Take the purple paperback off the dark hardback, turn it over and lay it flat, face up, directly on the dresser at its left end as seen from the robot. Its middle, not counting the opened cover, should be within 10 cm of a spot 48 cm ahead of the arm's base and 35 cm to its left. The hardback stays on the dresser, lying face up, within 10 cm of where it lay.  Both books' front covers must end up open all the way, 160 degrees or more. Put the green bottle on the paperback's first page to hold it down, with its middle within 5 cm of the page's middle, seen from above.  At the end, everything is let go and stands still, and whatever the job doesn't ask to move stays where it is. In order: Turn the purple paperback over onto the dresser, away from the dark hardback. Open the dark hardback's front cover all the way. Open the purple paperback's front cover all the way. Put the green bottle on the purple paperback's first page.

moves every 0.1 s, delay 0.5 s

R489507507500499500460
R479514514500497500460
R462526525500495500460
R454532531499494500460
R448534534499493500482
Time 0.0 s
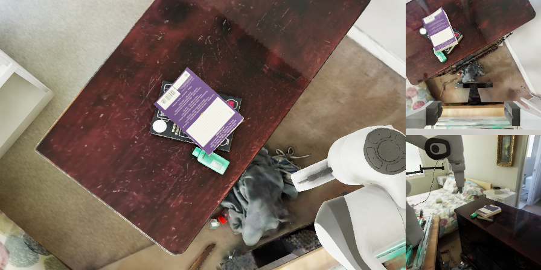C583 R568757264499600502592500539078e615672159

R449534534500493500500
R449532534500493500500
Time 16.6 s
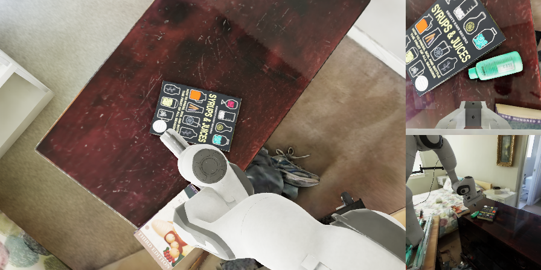C583 R493822271485598511568518429000e554687217

R502505510507492492500
R503499508502499498500
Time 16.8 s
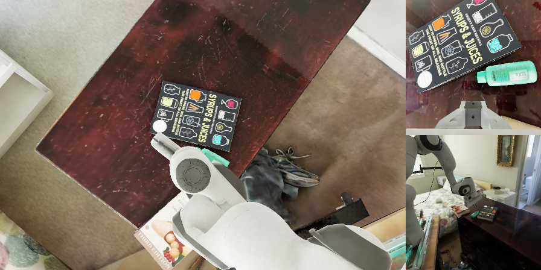C583 R491825274495597522582517445000e545691210

R501499501
R502502500
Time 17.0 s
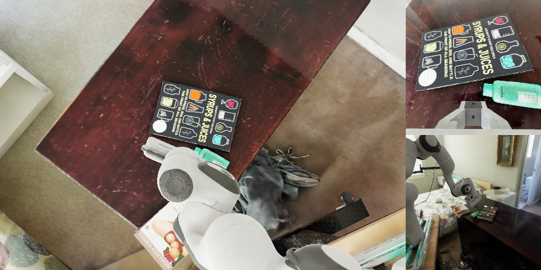C583 R489827277506593535593507465000e538697202

R502503500
R502502501
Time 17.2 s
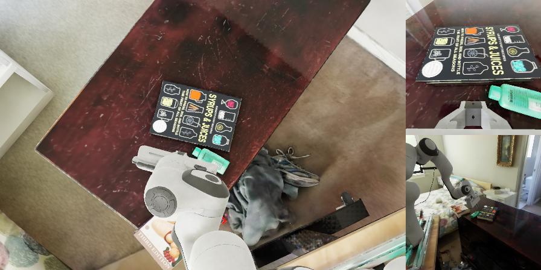C583 R487830277511590543597501474000e533702196

R501501501
hold
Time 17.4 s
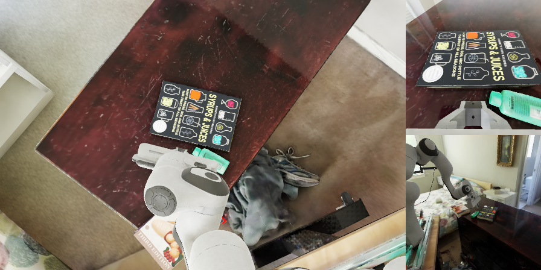C583 R488829279512588545597500475000e533703196

hold
hold
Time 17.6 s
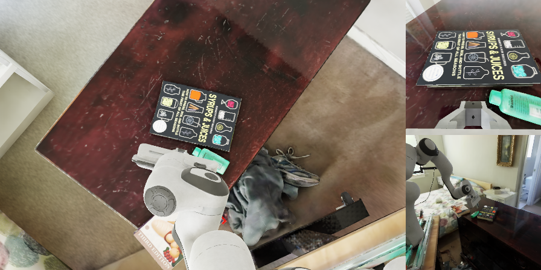C583 R488829279512589545597500475000e533702196

hold
R499511506
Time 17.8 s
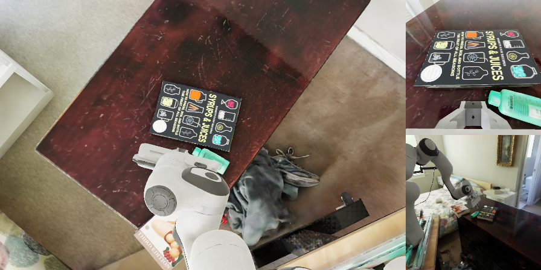C583 R488829279512589545597499475000e533703196

R498522511
R499524515
R501517513
R502504513
R503501515
R503501515
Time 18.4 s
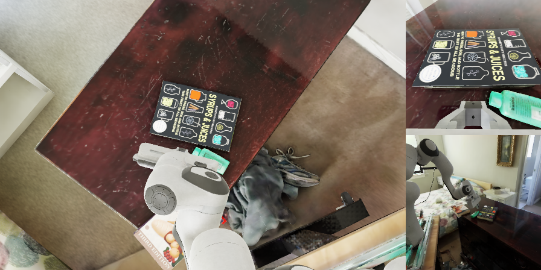C583 R488830279512589545597499475000e533703196

R503501513
R502495508
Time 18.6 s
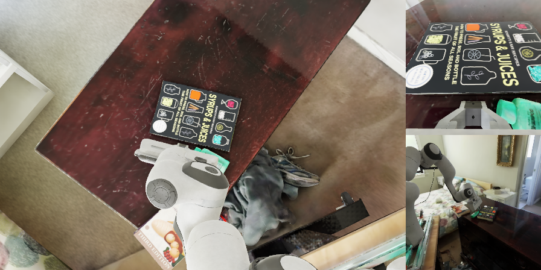C583 R488837283512588545597499475000e530709200

R501489504
R501481503
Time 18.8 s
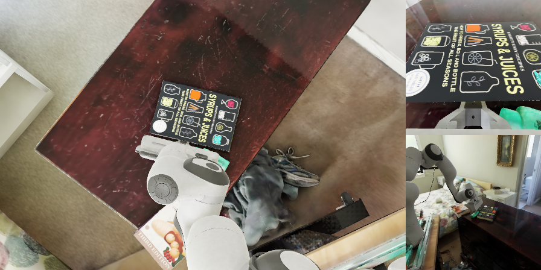C583 R489837286512589545597499475000e530710202

R502476504
R503472507
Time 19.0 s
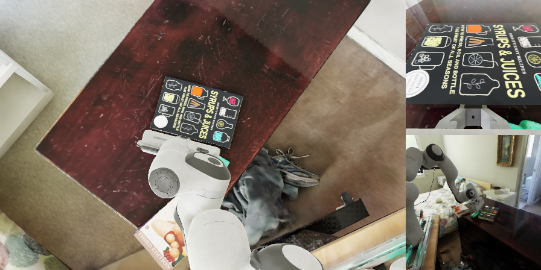C583 R490838289512589545597499475000e530710204

R504471508
R507465517
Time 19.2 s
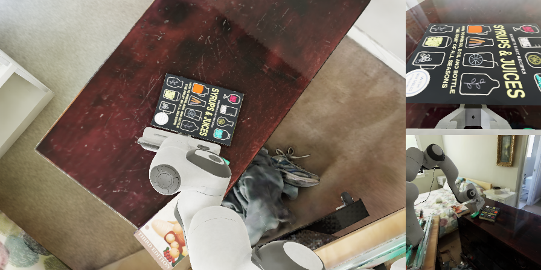C583 R490837290512589545597500475000e530710205

R509461525
R511460538
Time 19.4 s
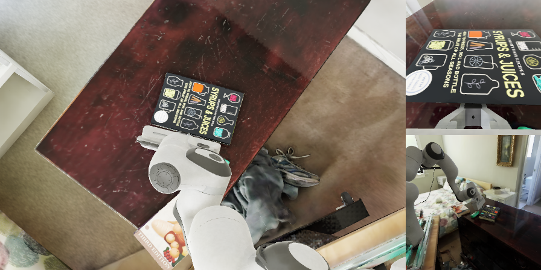C583 R490833291512589545597500475000e532707205

R512462544
R513472551
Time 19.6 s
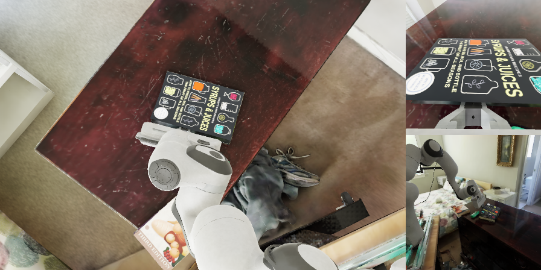C583 R490829292512589545597500475000e533705205

R513481553
R513496555
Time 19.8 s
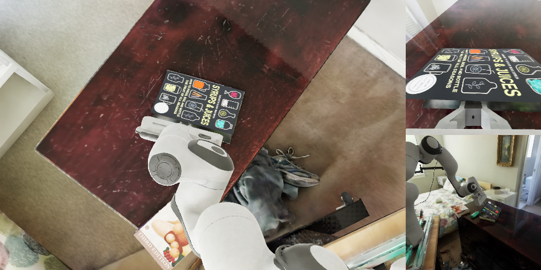C583 R491820297512589545597500475000e537699206

R512505556
R511517553
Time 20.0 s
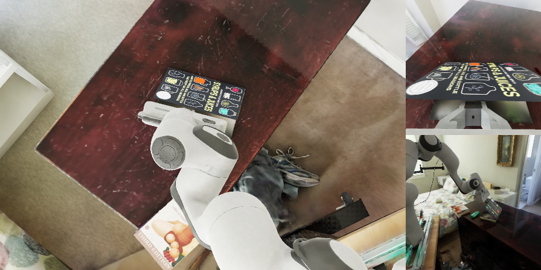C583 R493811305512589545597500475000e541696209

R510523551
R508532542
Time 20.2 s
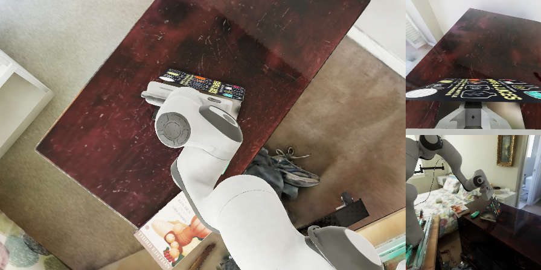C583 R496806313512588545597500475000e543695213

R505538536
R502536525
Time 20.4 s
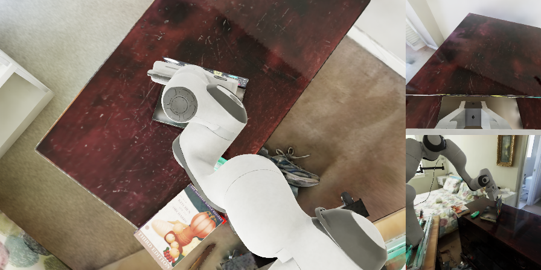C583 R500805328512588545597500475000e545698221

R501532518
R500521509
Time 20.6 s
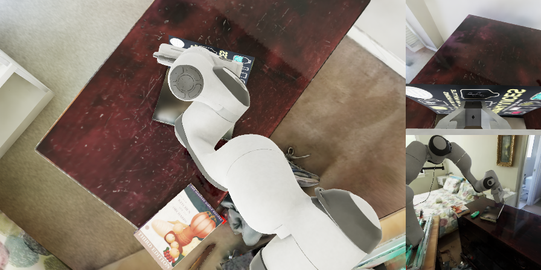C583 R502807336512588545597499475000e545702227

R499515505
R498506502
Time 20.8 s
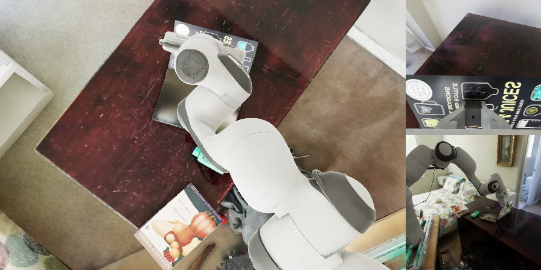C583 R505815347512589545597499475000e545712236

R499502501
hold
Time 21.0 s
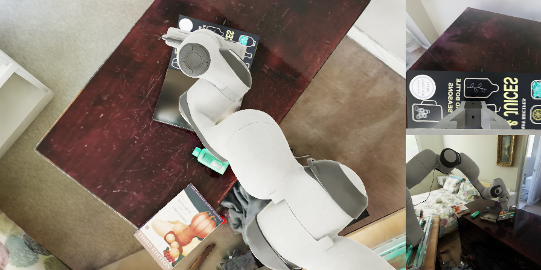C583 R506822351512589545597499475000e545718240

hold
hold
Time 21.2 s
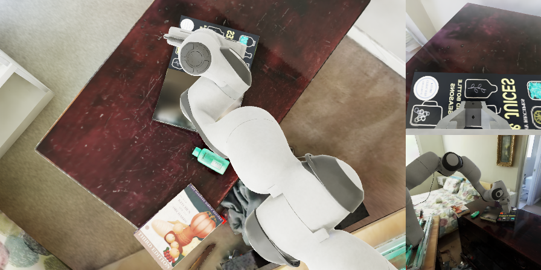C583 R506827354512589545597499475000e545723242

hold
hold
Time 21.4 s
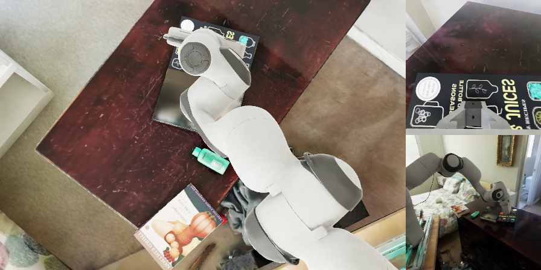C583 R506828354512589545597499475000e545724243

hold
R499484489500497499500
R499468479500496499500
R500467456499493500500
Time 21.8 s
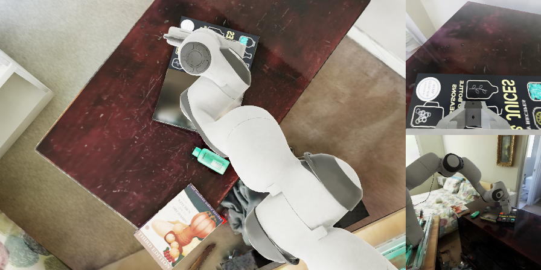C583 R506828354512589545597499475000e545724243

R501480442499489500500
R501495431500487500500
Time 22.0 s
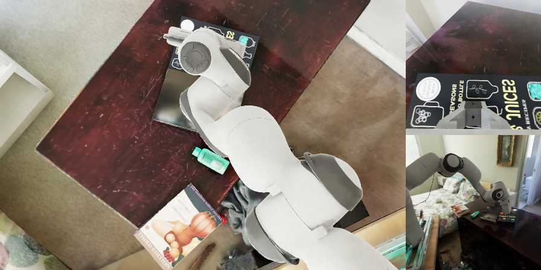C583 R506828354512589545597499475000e545724243

R501496429500487500500
R501494427499487500500
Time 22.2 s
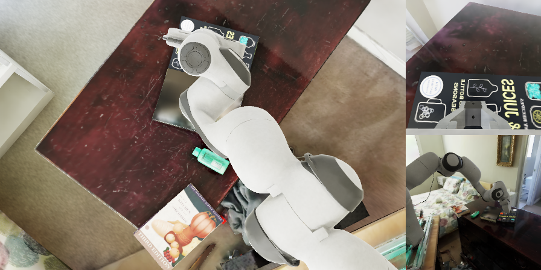C583 R505825352511589545597499478000e545721241

R501493427499486500500
R502495428499486500500
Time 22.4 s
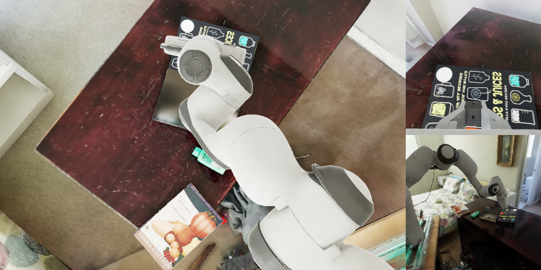C583 R505818346510589544598498481000e546713237

R501496428499487500500
R500498428499487500500
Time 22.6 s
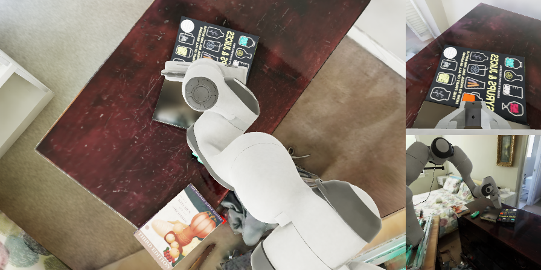C583 R504818328504589545600498494000e546702229

R500500428499487500500
R500503428499487500500
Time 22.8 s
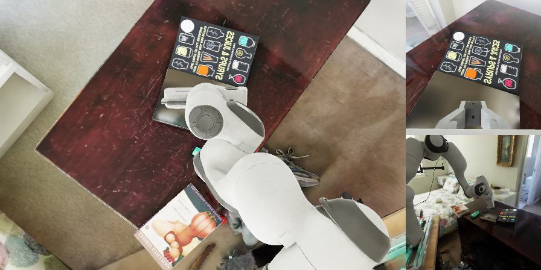C583 R504816313500590544600498504000e547696221

R501505429499487500500
R500507429500487500500
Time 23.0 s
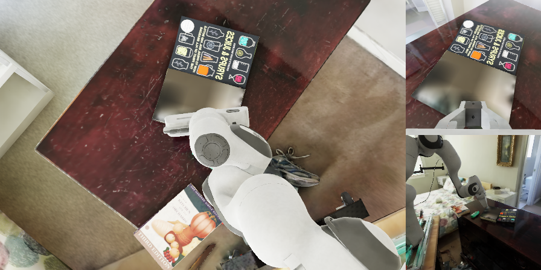C583 R503815298496590543599498515000e548690214

R500508429499487500500
R500508429499487500500
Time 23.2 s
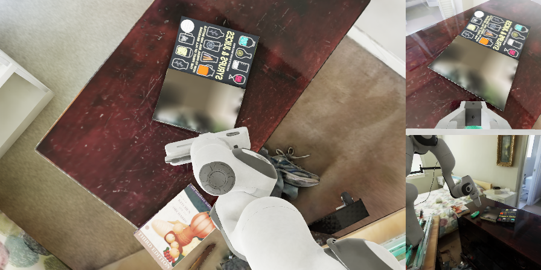C583 R503815283492591541597498525000e549686206

R500508430499487501500
R500510432499487501500
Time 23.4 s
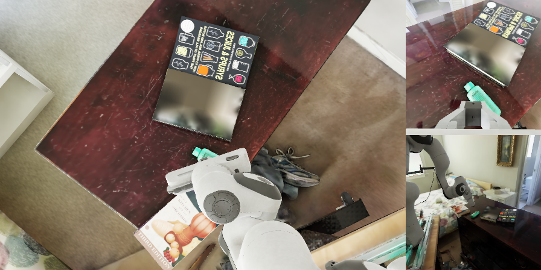C583 R503816271489591540595498532000e550685201

R500514433499488500500
R499522454500492500500
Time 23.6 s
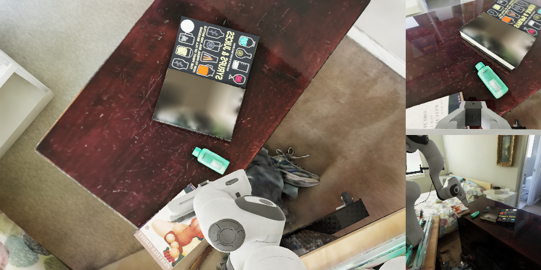C583 R502818256485591538591498542000e550683193

R499527471500495500500
R500518492
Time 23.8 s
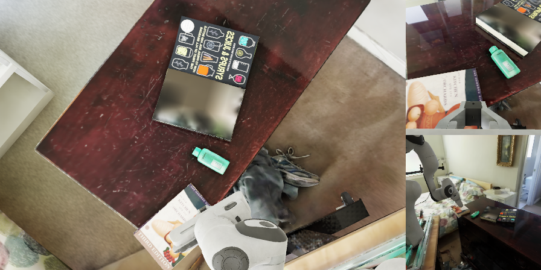C583 R502820237481592534585498553000e550683183

R499505499
R499496501
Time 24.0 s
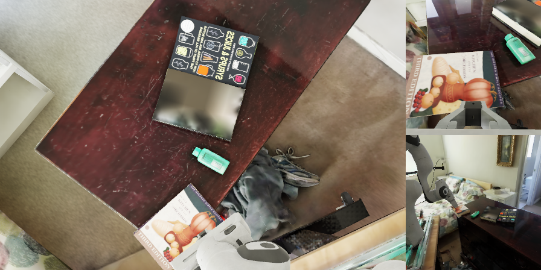C583 R502821226478592532580499560000e550684177

hold
hold
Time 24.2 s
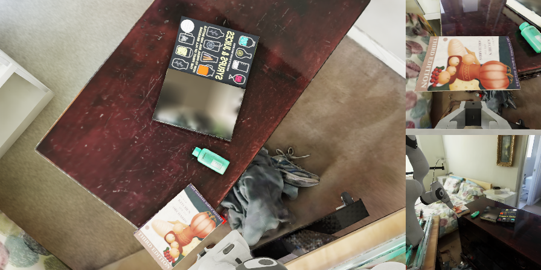C583 R502827213476592530575498566000e548687169

hold
hold
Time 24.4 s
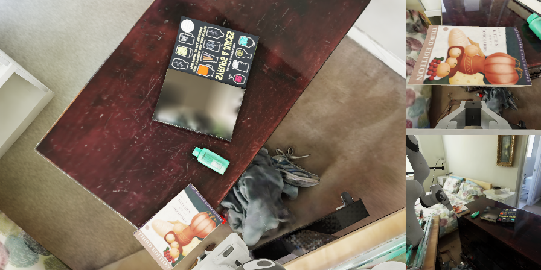C583 R502830212475592530575498567000e545691168

hold
R497510503
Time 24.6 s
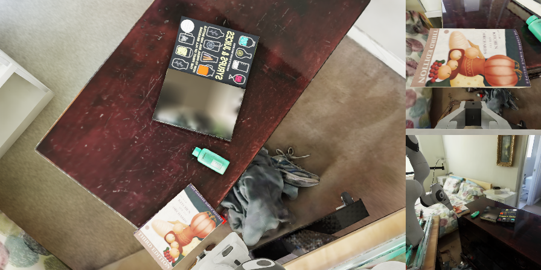C583 R501830212475592530575499566000e545690169

R494519506
R491522508
R491516508
R490506509
R489502511
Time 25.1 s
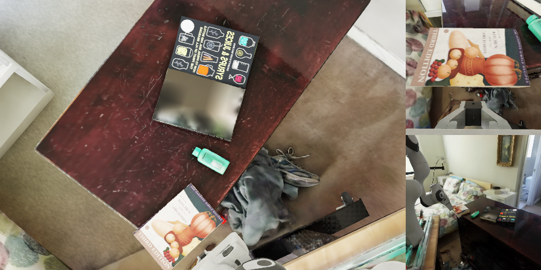C583 R502830212475592529575499566000e545691169

R488500513
R487500513
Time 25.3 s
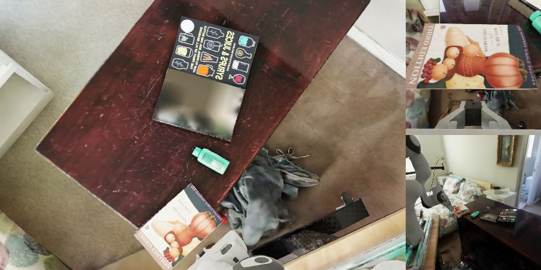C583 R500834214476592530575498566000e541694169

R488501513
R488501513
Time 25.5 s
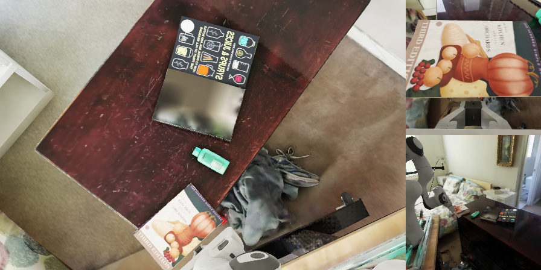C583 R499837215475592530575499566000e539697170

R488500513
R487499513
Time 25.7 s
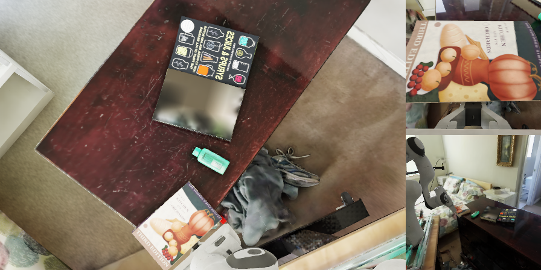C583 R497837218475592529575499566000e538698173

R490494510
R492489508
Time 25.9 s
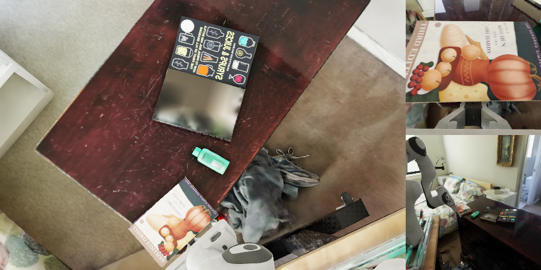C583 R494837220475592530575499566000e537698175

R494484506
R494483506
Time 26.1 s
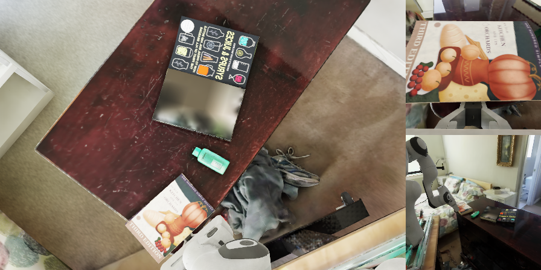C583 R492837223475592529575499566000e536698178

R500499501
R506516494
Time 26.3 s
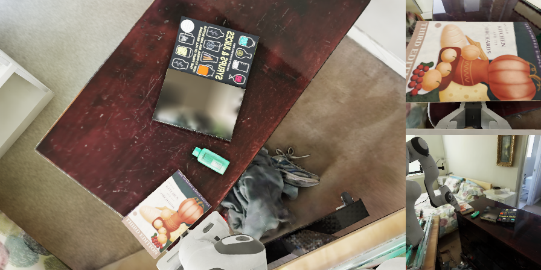C583 R490837225475592530575499566000e536698179

R503515497
R494503504
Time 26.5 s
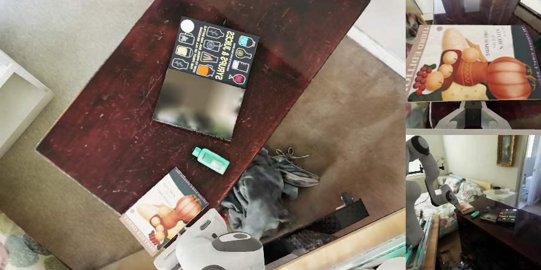C583 R489835226475592529575499566000e537697181

R488488511
R491486511
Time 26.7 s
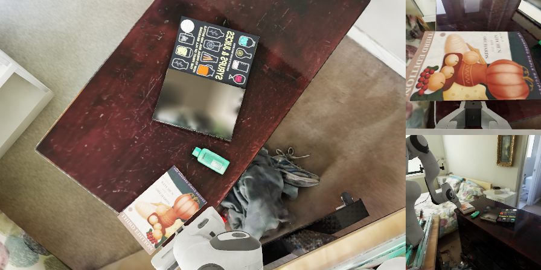C583 R487831228475592529575499566000e539694182

R492484509
R491481510
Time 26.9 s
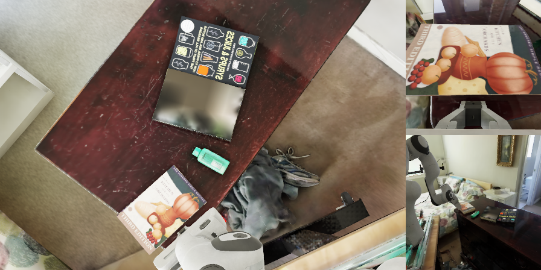C583 R489834227476593529575498567000e538695182

R488473513
R487467515
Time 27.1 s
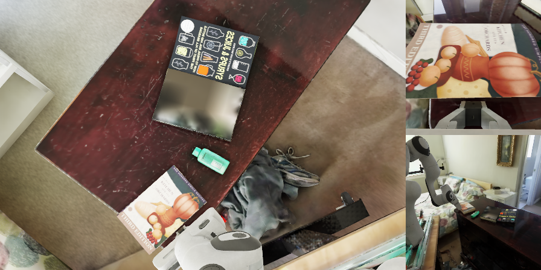C583 R487834228475592530575499566000e537697182

R482464521
R478465526
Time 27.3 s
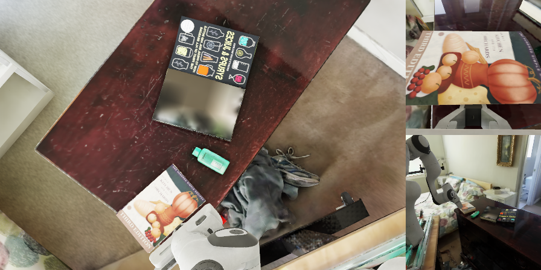C583 R486832230475592529575499566000e539694184

R470471534
R465475538
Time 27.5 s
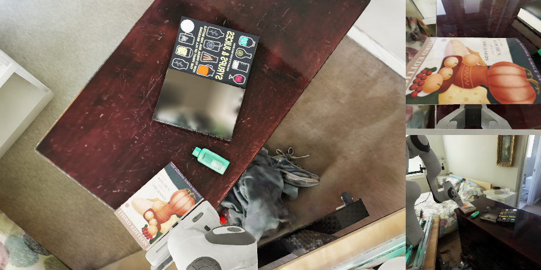C583 R484827232475592529575499566000e542691186

R462487542
R461497542
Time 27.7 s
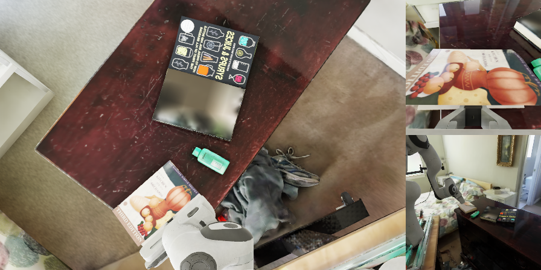C583 R481820235475592530575499566000e546687189

R462513539
R463521537
